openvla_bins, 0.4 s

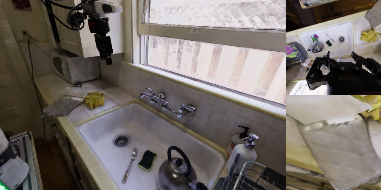R -152 -136 571, 5 87 49, -48 -41 77, 82. Camera 559, 2 -88 -47

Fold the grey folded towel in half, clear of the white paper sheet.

55 92 198 147 157 120 254
